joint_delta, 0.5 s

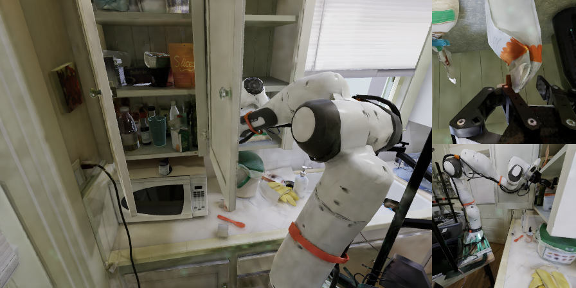R joints 2 -15 -40 -123 -34 171 34, 542 -417 530, 67 -54 -51, 67 74 11, 45. Camera -63 431 824, 58 -71 -41, -77 -63 0

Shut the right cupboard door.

R426380590418424441550516
